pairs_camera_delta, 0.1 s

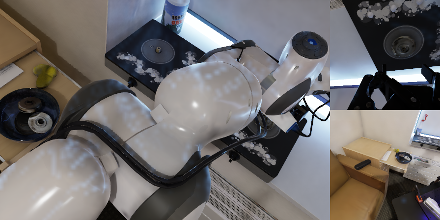R 331 -5 938, 14 35 93, -63 -69 36, 79. Camera 885, 18 -55 -82

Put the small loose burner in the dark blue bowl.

position x=-6 y=-4 z=+6 rotation rx=+0.8 ry=-1.1 rz=+1.5 grip=+1
